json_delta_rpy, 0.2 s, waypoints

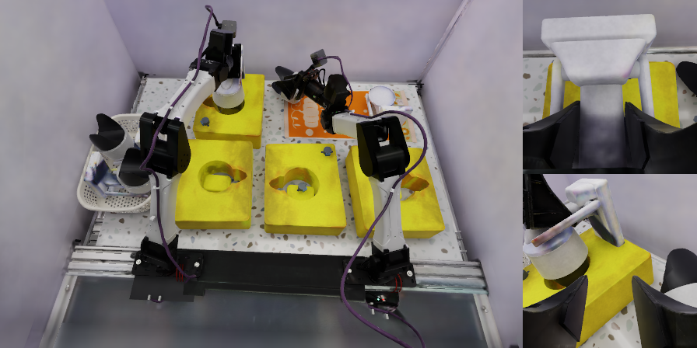R 577 -19 174, 61 78 11, 78 -56 -28, 48. L 612 169 188, 86 1 -51, -1 -100 -4, 46. Camera -165 18 893, 47 3 -88, 4 -100 -1

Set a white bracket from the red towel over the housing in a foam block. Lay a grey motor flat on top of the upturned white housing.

{"right": {"position": {"x": 0.1, "y": 0.0, "z": 0.3}}, "left": {"position": {"x": 0.7, "y": -0.8, "z": 8.2}, "rotation": {"roll": -0.4, "pitch": -0.7, "yaw": -0.1}, "grip": 0.64}}
